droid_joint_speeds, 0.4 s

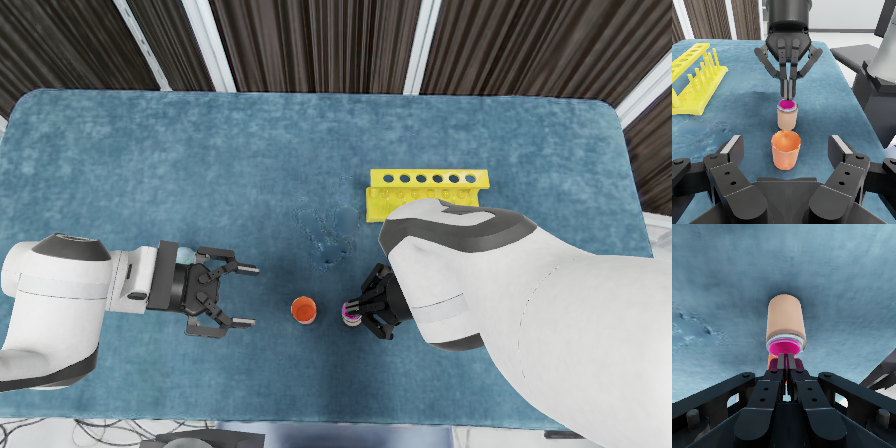R joints 19 2 7 -158 86 143 -14, 306 -10 86, -6 64 -76, -100 -9 0, 1. L joints -5 -1 27 -163 -65 111 116, 296 165 138, 8 -89 -45, -100 -9 1, 75. Camera 137 -2 859, 38 5 -92, 10 -99 -1

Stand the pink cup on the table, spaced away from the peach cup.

[0.00, 0.00, 0.00, 0.00, 0.00, 0.00, 0.00, 1.00, 0.00, 0.00, 0.00, 0.00, 0.00, 0.00, 0.00, 0.12]
